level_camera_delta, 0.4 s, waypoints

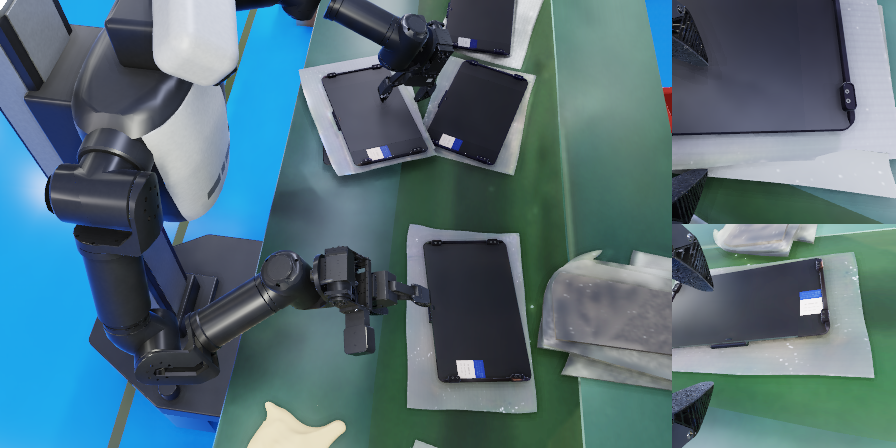R 146 1121 493, 55 83 11, -84 55 6, 86. L 168 1217 1147, -29 95 13, 94 25 24, 92. Camera 1242, 0 85 53, 100 0 0

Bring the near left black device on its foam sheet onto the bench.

R500500500500500500499 L478501497499500502499
